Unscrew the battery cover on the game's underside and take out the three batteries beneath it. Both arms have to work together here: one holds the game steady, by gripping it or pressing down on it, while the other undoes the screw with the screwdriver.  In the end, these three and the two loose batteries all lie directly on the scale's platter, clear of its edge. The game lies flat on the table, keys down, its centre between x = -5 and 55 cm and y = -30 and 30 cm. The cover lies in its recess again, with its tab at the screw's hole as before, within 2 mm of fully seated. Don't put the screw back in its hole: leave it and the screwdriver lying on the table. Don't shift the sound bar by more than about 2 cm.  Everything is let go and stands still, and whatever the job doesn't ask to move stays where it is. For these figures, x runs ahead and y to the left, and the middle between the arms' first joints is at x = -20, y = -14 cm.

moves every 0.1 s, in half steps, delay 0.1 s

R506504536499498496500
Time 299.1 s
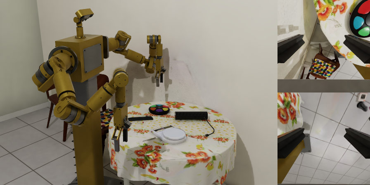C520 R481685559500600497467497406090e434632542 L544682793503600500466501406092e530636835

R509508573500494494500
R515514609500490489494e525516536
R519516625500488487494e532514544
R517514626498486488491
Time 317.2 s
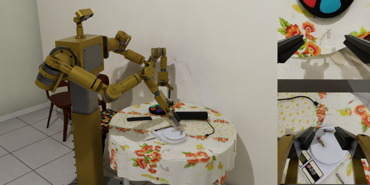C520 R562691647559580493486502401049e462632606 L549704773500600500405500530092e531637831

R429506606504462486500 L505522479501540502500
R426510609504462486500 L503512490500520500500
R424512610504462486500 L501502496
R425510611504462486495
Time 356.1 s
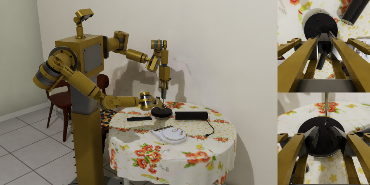C520 R544700722534556575591499459025e454644614 L546681725500600497544498410000e536619784

R498498507500500500480
R501498502500500500491
R498500501
hold
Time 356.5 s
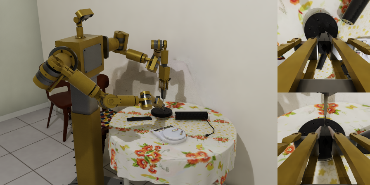C520 R544699724534556575591499459001e454643616 L546681725500600497544498410000e536619784

hold
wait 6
L501494502
L500488500
L500486500
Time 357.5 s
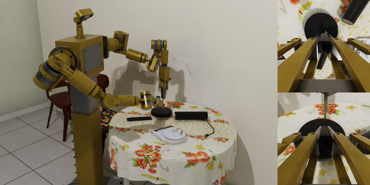C520 R544699724534556576591499459001e454643616 L546680726500600498544498410000e536619784

L500486500
L499486498
L501486497
L501490497
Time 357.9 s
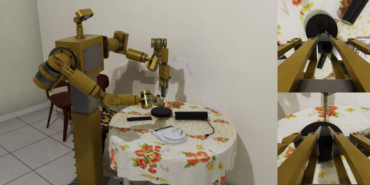C520 R545697725535555576591499459001e455642616 L546678726500600498544498410000e537617784

L502496499
hold
hold
R493500462491500505500
R483500423484500508500
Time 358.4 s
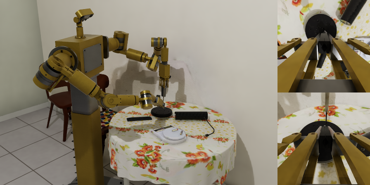C520 R543698724533557575591500459001e455642614 L546677725500600497544498410000e537617784

R485500393477500506500
R481506380473500507500
R491522410482500504500
R500540445492500501500
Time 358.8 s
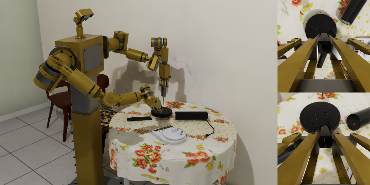C520 R539700704529569566591500459001e457641602 L546677725500600497544498410000e537617784

R496550472 L503502501502522499500
R496552482 L505506502502544499500
R497538492 L510508503502556499500
R497524499 L510510505502564499500
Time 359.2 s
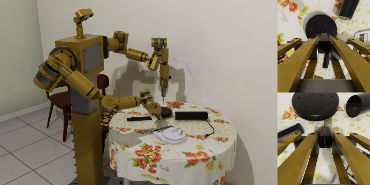C520 R538709698529572564592499460001e455643598 L546678725499600498522498402000e537616784

R498510501500500500516 L510510505502566499500
R500502500500500500516 L513508506501564497500
R500500500500500500513 L513508506501564497500
L510510505502566499500
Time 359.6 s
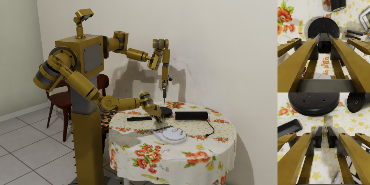C520 R538712697529572563592499460013e455644598 L549680726500600499471499404000e538615785

R500466500 L508510504502564499500
R500434500 L508510504502564499500
R508430523505500496513 L505510502500566500500
R512440545508500493513 L503512503500566500500
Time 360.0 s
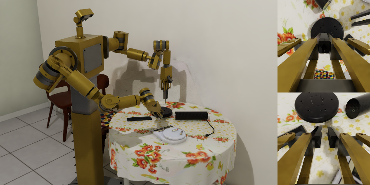C520 R538704698529571564591500459016e456642598 L550682727500600500427500431000e538614786

R512476574516500492531 L503512503500564500500
R513500603524498489524 L501512502500564500500
R506514594521500495529 L501512502502566499500
R502510582518502498517 L501512502502566499500
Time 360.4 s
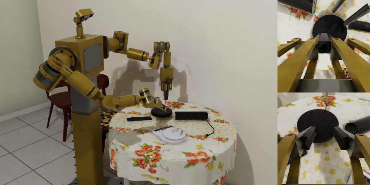C520 R542699713533561572592497460048e455644605 L550684727500600500403500476000e539614787

R500506547510500499511 L501510502500554500500
R495502517 L501508502500544500500
R499498503 L501506502500524500500
hold
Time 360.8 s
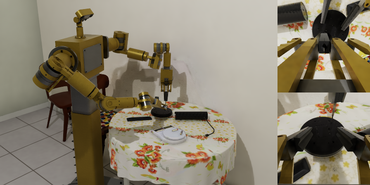C520 R542699722534555576592499460061e453645612 L551686727500600500401500514000e539614788

hold
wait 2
R502514499 L501500497500480500500
R504526499500502500500 L501500496500460500500
R502524499 L501500496500448500500
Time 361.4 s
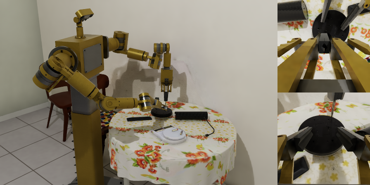C520 R543702721534556576591498460061e453646613 L551686727500600500400500504000e539614788

R498516501 L500500494500440500500
R497512499 L500500494500440500500
R497512497 L500500494500440500500
R496512495 L502500493500438500500
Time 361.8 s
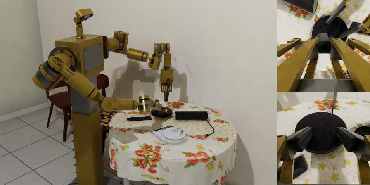C520 R543704721535555576591499459061e452647613 L551686726500600500409500459000e538615786

R496512495 L500500494500440500500
R497510497 L500500494500440500500
R497506499 L500500494500440500500
R497504499 L500500494500440500500
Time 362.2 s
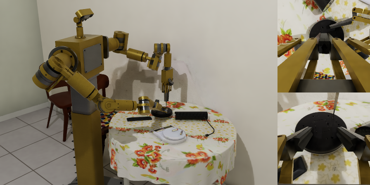C520 R543704721535554576591499458061e451647614 L552686725500600500438500421000e537616785

R497504499 L500500494500440500500
L500500494500448500500
L498500494500456500500
R499504498 L497504499500474500500
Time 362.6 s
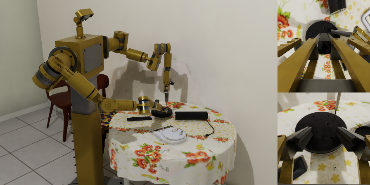C520 R543704721536554576591499458061e451647613 L552686724500600501476501403000e536617783

R499504498 L497508503498492501500
R498504501 L496510506
R498504501 L494510508
R497504499 L496506506
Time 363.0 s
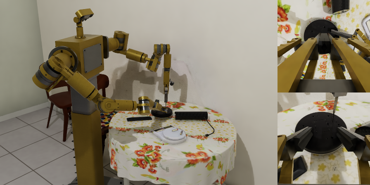C520 R543704721536554576591499458061e451647614 L551687724500600500484500401000e536618783

R497504499
R497504499
R499504498
R499504498
R497504499
R497504499
R497504499
R499504498
hold
R497504499
R497504499
R499504498
L499504503
R498504501 L498508507
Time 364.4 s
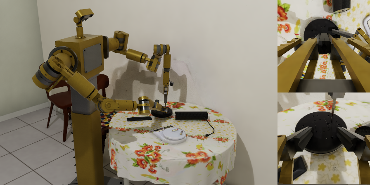C520 R543704721536554576591499458061e451647613 L550688725500600500484500401000e536619784

L498506507
hold
hold
R497504499
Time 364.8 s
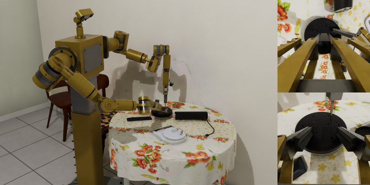C520 R543704721536554576591499458061e451647614 L550689726500600500484500401000e536620785

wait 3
R499504498
R499504498
R497504499
R497504499
hold
R499504498
L500502500
R497504499 L499504503
R497504499 L499502503
L499502503
R499504498
R499504498
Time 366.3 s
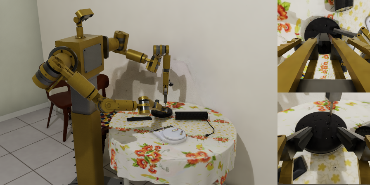C520 R543704721536554576591499458061e451647614 L550689726500600500484500401000e536620786

R497504499
R497504499
R499504498
hold
R498504501
R497504499
hold
R499504498
R499504498
hold
L498504501
R497504499 L495508504
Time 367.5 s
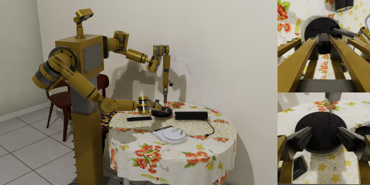C520 R543704721536554576591499458061e451647614 L550689726500600500484500401000e536621786

R497504499 L494508506
R499504498 L496508506
R499504498 L497508503
L495508504
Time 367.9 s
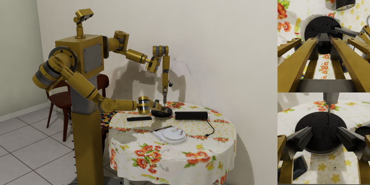C520 R543704721536554576591499458061e451647614 L549691727500600500484500401000e536622787

R497504499 L495506504
R497504499 L499504503
R499504498 L500500500
R499504498 L502496499
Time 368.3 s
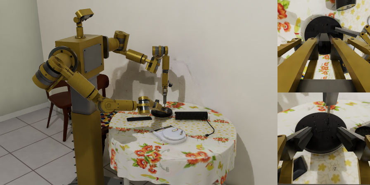C520 R543704721536554576591499458061e451647614 L549691727500600499484500401000e536622787

L503494497
R497504499 L503492497
R497504499 L502490499
R499504498 L500488500
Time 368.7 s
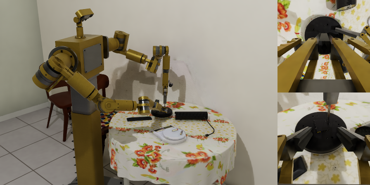C520 R543704721536554576591499458061e451647614 L549691727500600500485500401000e536622787

R499504498 L499476498
R497504499 L501468497
R497504499 L501462497
R497504499 L502460499
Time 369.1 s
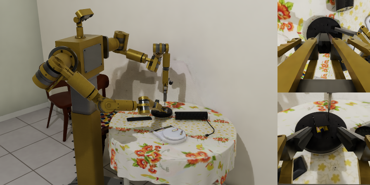C520 R543704721536554576591499458061e451647614 L549686727500600500484500401000e537619786

L501474497
R500504500 L501490497
R499504498
hold
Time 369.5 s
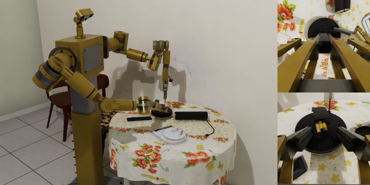C520 R543704721536554576591499458061e451647614 L549682727500600500484500401000e537616785

R497504499
R497504499
hold
R500504500
hold
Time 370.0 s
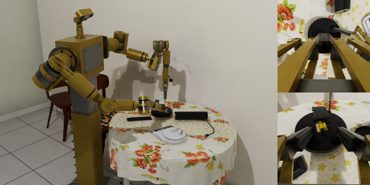C520 R543704721536554576591499458061e451647613 L549682727500600500484500401000e537616785

R497504499
R497504499
R497504499
R499504498
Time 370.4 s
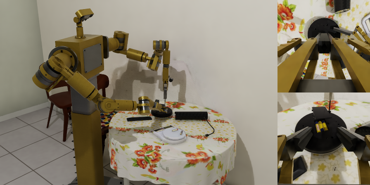C520 R543704721536554576591499458061e451647614 L549682727500600500484500401000e538617787

R499504498
R497504499 L501502540499500485500
R497504499 L505504579496500472500
R499504498 L507510614492504460500
R499504498 L506512631492504454500
R497504499 L501520623493504456500
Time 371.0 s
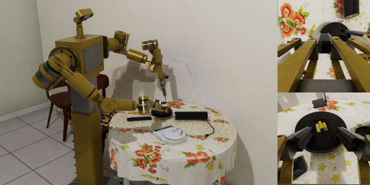C520 R543704721536554576591499458061e451647614 L550681743523597495483499401001e536628799

R497504499 L509534599503500471500
L465558563501492497500e367664437
L459552540503492508500e425580474
L479520505
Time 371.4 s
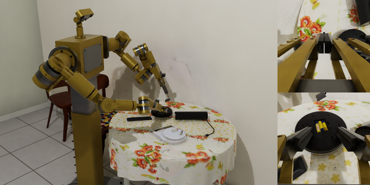C520 R543704721536554576591499458061e451647613 L554684759541591496482504402001e520653798

L496502499
R499504498
hold
R497504499
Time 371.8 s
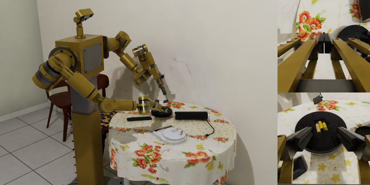C520 R543704721536554576591499458061e451647613 L552686759540592496483503402001e518655796

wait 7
L480490469498502518500
L463480439497504535500
L469476411503502537500
L457488384505500538500
L455492386506502534500e525424432
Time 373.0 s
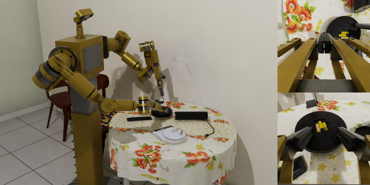C520 R543704721536554576591499458061e451647613 L545684746517599497482501402001e524645787

L460496400504502530500e526424455
L485512446503498516500
L497528473
L495522487
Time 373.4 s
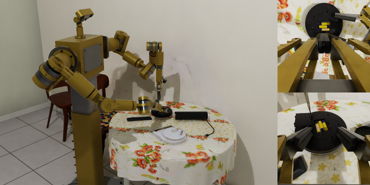C520 R543704721536554576591499458061e451647613 L539685729500600499482499402001e527635777

L497508497e504496505
Le506494506
hold
hold
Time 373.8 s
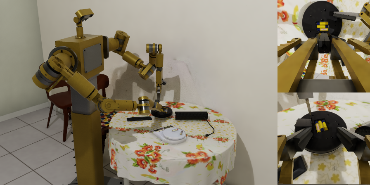C520 R543704721536554576591499459061e451647613 L538687727500600499482499402001e527635778

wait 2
L521488529501494491500
L542474557502486480500
L561482582500470464500
L571494598500460451500e514526580
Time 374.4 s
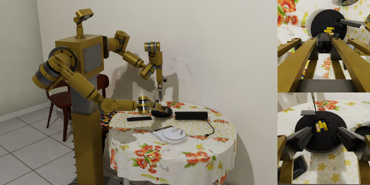C520 R543704721536554576591499458061e451647613 L544684735511599500491501400001e528636782

L559510596501464449500e508526582
L559516594503468450500
L521542554505482460500
L491562518507496466500
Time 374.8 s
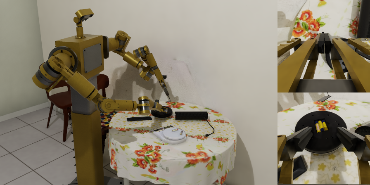C520 R543704721536554576591499458061e451647613 L557685753545589508518499402001e528643795

L480558503508502474500
L480548503508502480500
L486536503505502483500
L488530502505502485499
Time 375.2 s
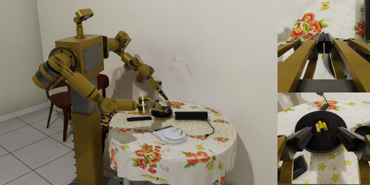C520 R543704721536554576591499458061e451647613 L555695754562578511519499402002e521651797

L489526500505500485499
L491524499503500484499
L489524500504502486499
L490526501505502485499
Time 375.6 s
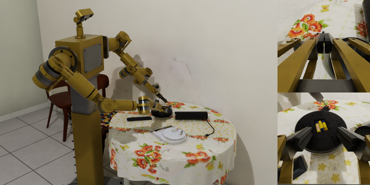C520 R543704721536554576591499458061e451647613 L553699754571570513519499402002e517655796

L492524501504500486499e466530499
L491522499504500488499e464530500
L488524502503500490500
L492518501503500490500
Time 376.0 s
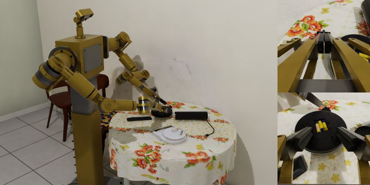C520 R543704721536554576591499458061e451647613 L553703754578561514519499402001e512660796

L494516500503500490500
L493516498503500490500
L491518499503500490500
L493516498503502490500e471520502
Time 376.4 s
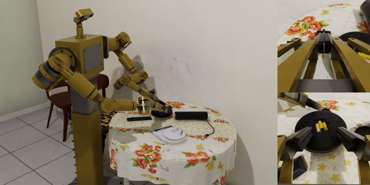C520 R543704721536554576591499458061e451647613 L552706754582555516519499402001e508662795

L494510500502502495500e479516505
L492508503
L496492499499500503500
L496480499499500504500
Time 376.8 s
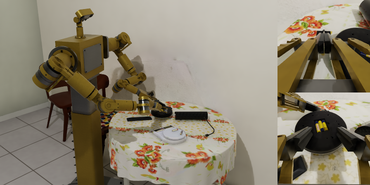C520 R543704721536554576591499458061e451647613 L550707754584552515518500402001e505664795

L495476498499500504500
L494474496498500505500
L499472496498500511500
L502470495495500517500e504498499
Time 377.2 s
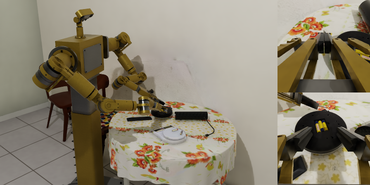C520 R543704721536554576591499458061e451647613 L549703754581556515518500402001e507663794

L516456490490500533500e520484495
L522450490488498551500
L532432482485498558500
L535426479483498561500
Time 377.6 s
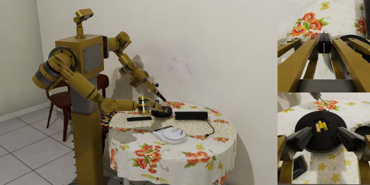C520 R543704721536554576591499458061e451647613 L552695753561578513518502402001e513657792

L517434464486504556500
L495444451489514553500
L458468430495528544500
L431482412498538541500
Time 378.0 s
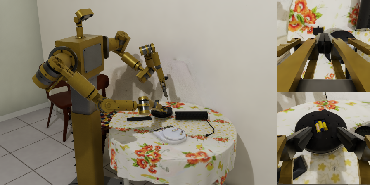C520 R543704721536554576591499458061e451647613 L551684745524597504508502400001e524643784

L426494418497538535500e522446471
L439496430497530529500e524448485
L476514462501514515500
L493528473
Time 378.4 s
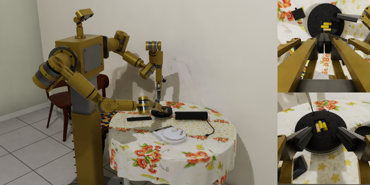C520 R543704721536554576591499458061e451647613 L538684730500600499484499401001e527635778

L497522491
L497508499e505496507
Le506494506
L503500503
